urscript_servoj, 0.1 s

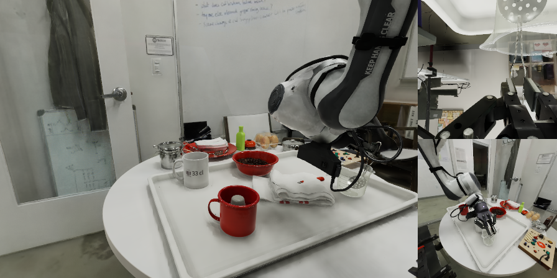R joints 37 30 -34 -133 -49 119 151, 413 -171 132, -25 -85 -46, 96 -29 1, 14. Camera 134 490 327, 85 -46 -26, -48 -88 -2
servoj([0.6504, 0.5265, -0.5850, -2.3215, -0.8506, 2.0837, 2.6395])
rq_move(212)

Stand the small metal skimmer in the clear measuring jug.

servoj([0.6503, 0.5779, -0.5807, -2.2844, -0.8321, 2.1094, 2.6551])
rq_move(254)
